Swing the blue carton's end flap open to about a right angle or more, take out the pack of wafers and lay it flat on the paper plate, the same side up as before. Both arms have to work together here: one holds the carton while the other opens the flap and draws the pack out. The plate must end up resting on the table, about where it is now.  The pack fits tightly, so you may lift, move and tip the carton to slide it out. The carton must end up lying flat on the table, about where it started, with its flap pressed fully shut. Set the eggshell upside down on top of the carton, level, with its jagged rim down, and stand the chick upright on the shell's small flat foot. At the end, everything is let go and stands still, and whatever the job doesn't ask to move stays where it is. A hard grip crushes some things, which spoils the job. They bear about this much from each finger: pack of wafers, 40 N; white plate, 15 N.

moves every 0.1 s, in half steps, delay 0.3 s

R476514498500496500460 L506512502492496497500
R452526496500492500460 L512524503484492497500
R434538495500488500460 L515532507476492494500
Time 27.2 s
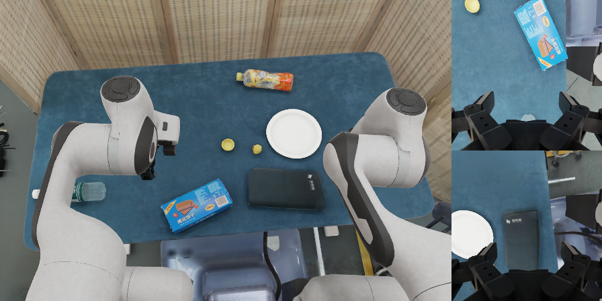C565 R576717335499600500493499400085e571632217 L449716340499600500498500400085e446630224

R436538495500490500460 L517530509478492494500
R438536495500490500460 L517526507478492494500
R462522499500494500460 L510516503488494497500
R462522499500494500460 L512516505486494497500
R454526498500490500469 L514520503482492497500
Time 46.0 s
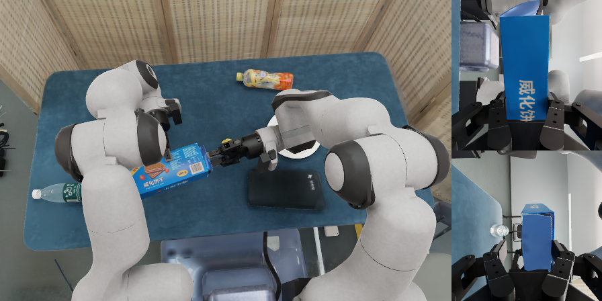C565 R485744353406499466501400501060e569647311 L456739348534500406500400500042e438663327

R498552496
R490552495
R488546495
R492528497
R494494498
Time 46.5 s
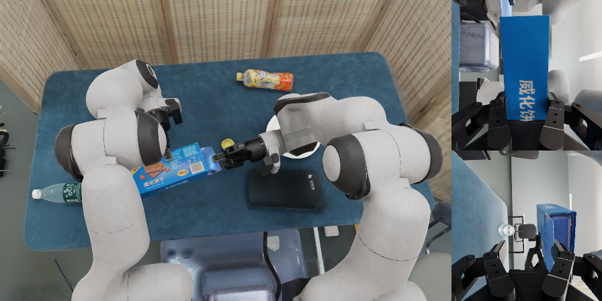C565 R487754353406499466501400501060e570652315 L456738348534500406500400500042e438663327

R494466500
R492452497
R492452495
R496476496
R500494498
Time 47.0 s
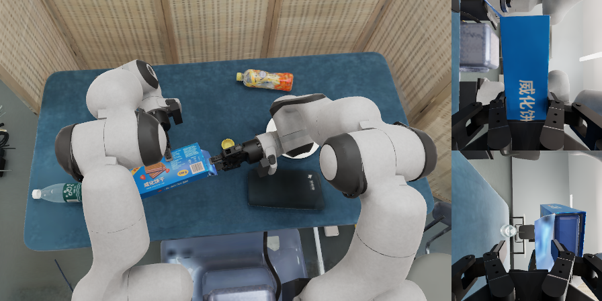C565 R485752352406500466500400501060e569652316 L457738348534500406500400500042e438663327

R500504500
R500502500
R500498500
hold
hold
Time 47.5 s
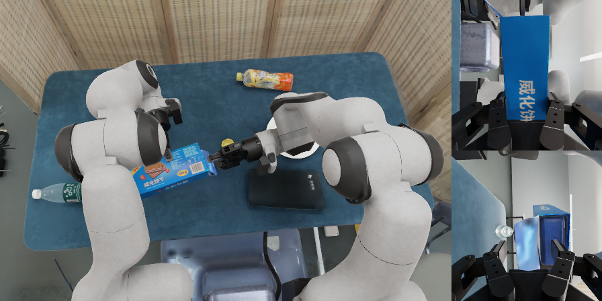C565 R484749352406499466500400501060e569649313 L456739348534500406500400500042e438663327

hold
L502490500495502510490
L504482500492502519490
L510468503490500527490
L512462505489498533490
L512458505487498533490
L512462505487500533490
L514464505487500535490
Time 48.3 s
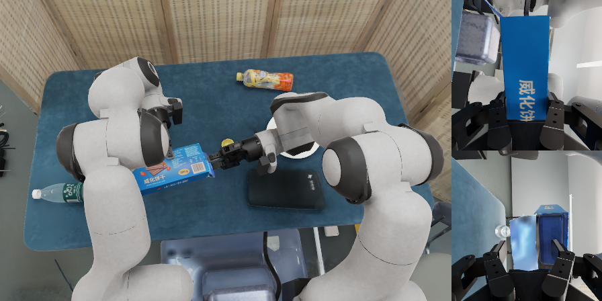C565 R484749352406499466500400501060e569649313 L458733348534500406520402507042e440661326

L514462505489500535490
L508458503489498533490
L504458502487498531490
L490466497493498517490
L481474492
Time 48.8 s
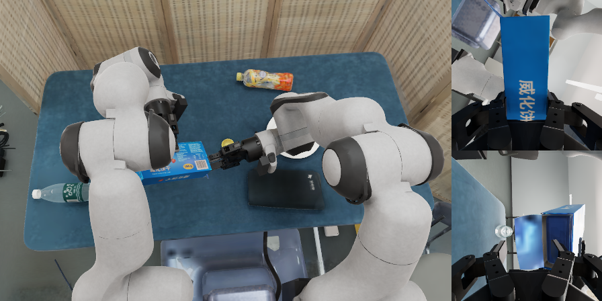C565 R484749352406499466500400501060e569649313 L460724349533500406550415517042e444657324

L471476490
L469474487
L471478490
L473478488
L485486493
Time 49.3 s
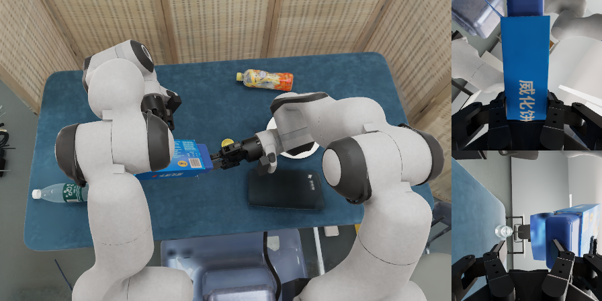C565 R484749352406499466500400501060e569649313 L455716348534500406557420521042e443654321

L494494498
L496520498505500484490
L490542495510502471490
L484554495511500467490
L484550495511500467490
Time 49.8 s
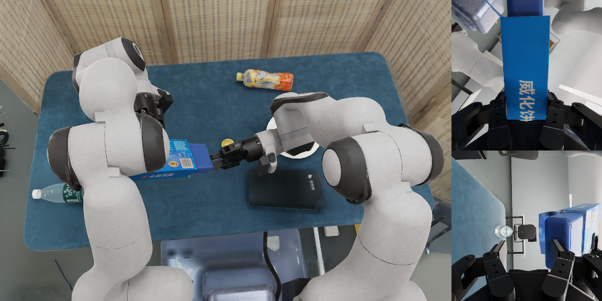C565 R485749352406499466500400501060e569649313 L451714346534500406553418519042e441652320

L482546495513500467490
L484546495513502469490
R504484502 L484548495511502469490
R506468504 L484550495511500467490
R504458502 L482548495513500467490
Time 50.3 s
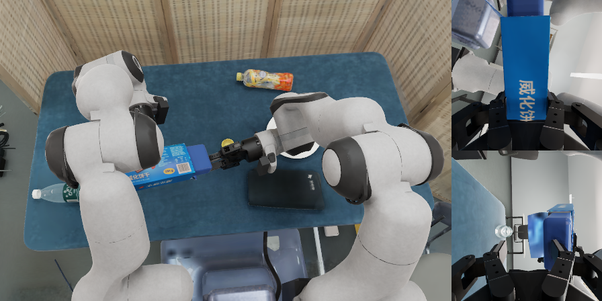C565 R484749351406499466500400501060e569648312 L446727344534500406526404510042e437657323

R500464500500502498500 L482542495512500471490
R498480498 L490524497508502481490
R488492495 L498508500501502492490
R479496492
R475498492
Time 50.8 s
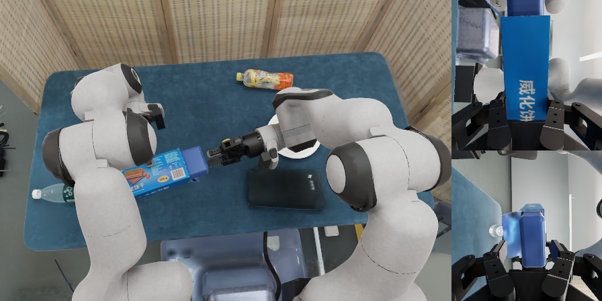C565 R484741352406500466500400500060e569644308 L443739343534500406500400500042e434661325

R486498495
R494500500
R492502497
R486502495
R484502495
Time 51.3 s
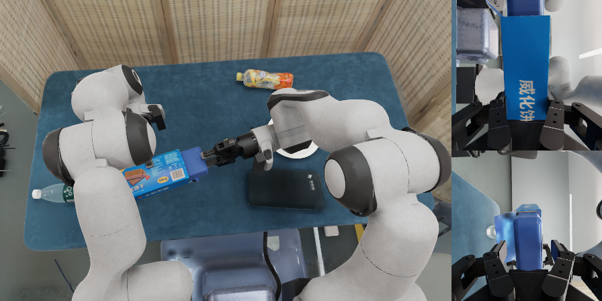C565 R480740350406500466500400501060e567643307 L443739343533499406499400501042e433662326

R486502497
R490502497
R494502498
hold
hold
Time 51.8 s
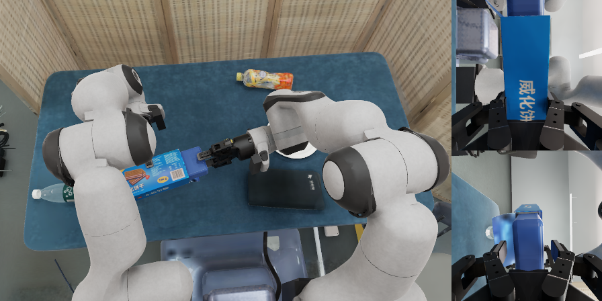C565 R477740349406500466500400501060e567643306 L443739343533499406499400501042e433662326

hold
R502500502500500500460
R502500500500500500460
R502500500500500500460
R500500500500498500460
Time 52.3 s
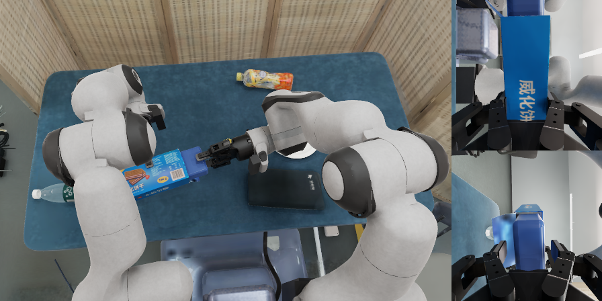C565 R477740349406500467500400501056e566643306 L443739343533499406499400501042e433662326

R500500500500498498464
R500500500500500498465
R512502503500500500465
R522502506500500500465
R543502516
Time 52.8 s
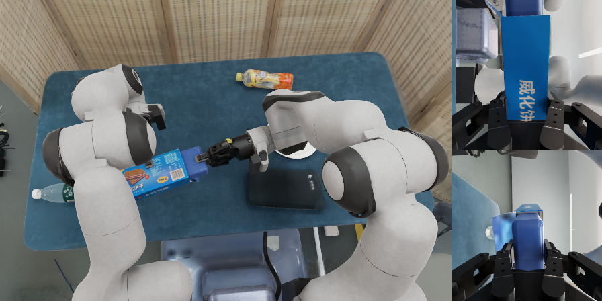C565 R477740349406500466500400501035e567643306 L443739343533499406499400501042e433662326

R555500521
R566500523
R568500524
R558500521
R558500523
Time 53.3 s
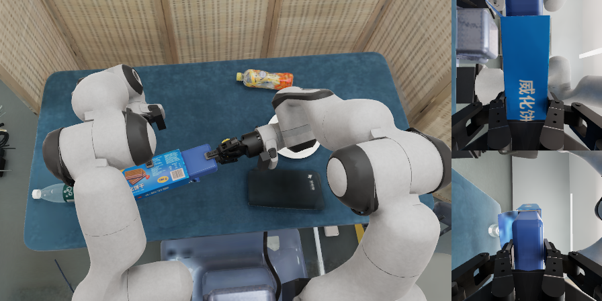C565 R487740353406500467500400500035e570643307 L443739343533499406499400501042e433662326

R560500523
R558498521
R560498521
R560498523
R556500523
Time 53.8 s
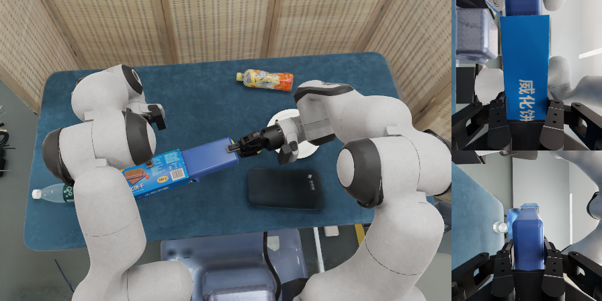C565 R503740359406500467499400500035e575645309 L443739343533499406499400501042e433662326

R560504525498504498490
R558506525500508498490
R564506529500510496490
R566508531500512496490
R562510531500512496490
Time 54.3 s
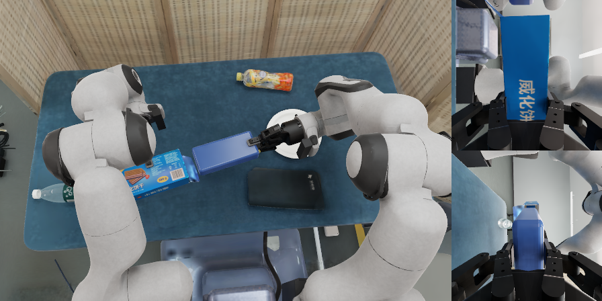C565 R518742364405502470498400501035e581647310 L443738343533499406499400501042e433662326

R560512531500514496490
R538506521500508498490
R540506521500508498490
R546510526500510496490
R565514535500516494490
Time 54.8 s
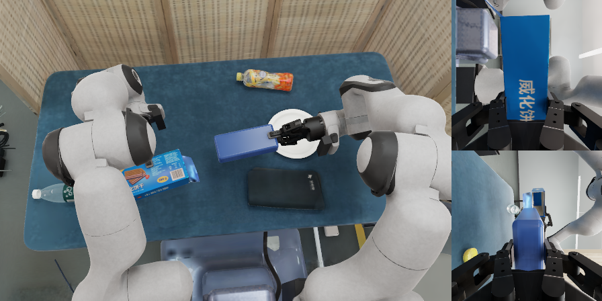C565 R535745372402507481493400501035e587648310 L443739343533499406499400501042e433662326

R546504522500510498490
R538504521500508498490
R542508528500510496490
R565514535500516494490
R546506522500510498490
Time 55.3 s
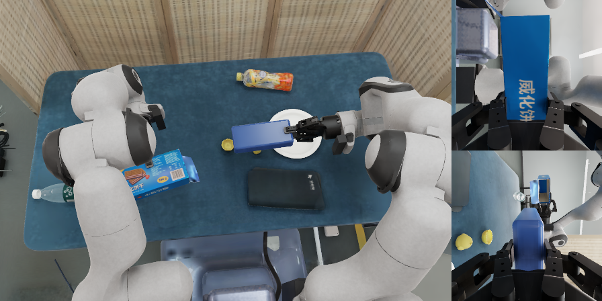C565 R546748377401511490489401501035e590649310 L443739343533499406499400501042e433662326

R538506521500508498490
R542508529500510496490
R567512536500516496490
R547504520500510498490
R536510521500508498490
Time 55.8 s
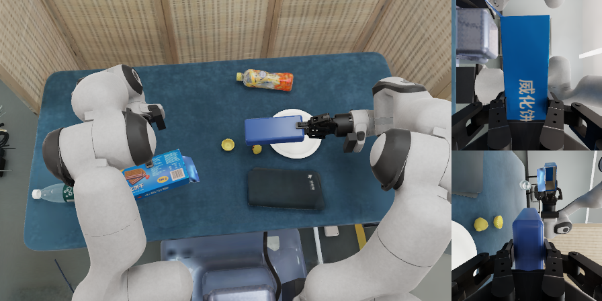C565 R559751385401516501484401502035e594651311 L443739343533499406499400501042e433662326

R540514529500510496490
R561520535500516496490
R554528523500512498490
R531536517500506498490
R513536515502504498490
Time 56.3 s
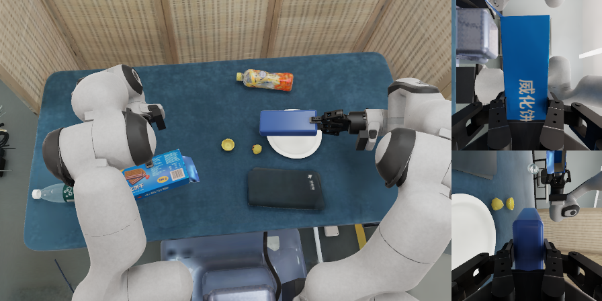C565 R573756391403520513480402504035e597654312 L443739343533499406499400501042e433662326

R507530511
R504522504
R502520502
R500518504
R500512504
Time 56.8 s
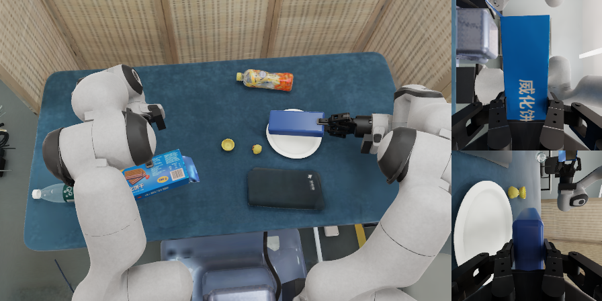C565 R578765393404522517479402505035e601660315 L443739343533499406499400501042e433662326

R500504506
R500504504
R500508504
R500512504
R502510504
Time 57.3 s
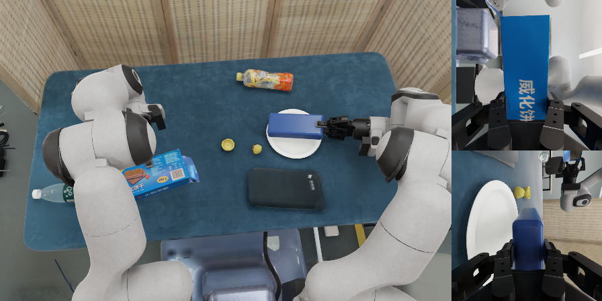C565 R578768393404522516479402505035e601663317 L443739343533499406499400501042e433662326

R502502504
R502496504
R500496504
R500496502
R500496502
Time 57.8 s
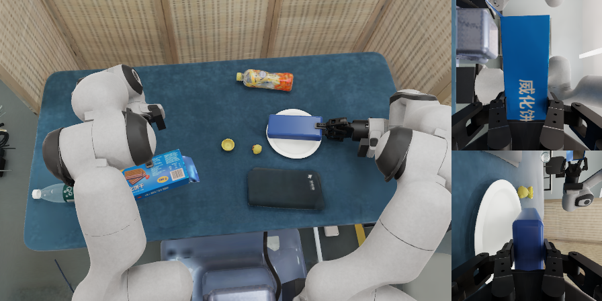C565 R578771394404521517479402504035e602664317 L443739343533499406499400501042e433662326

R500496502
R500496502
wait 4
R500500500500500500540
R500500500500500500540
R500500500500500500540
R500500500500500500530
R502508500499500490521
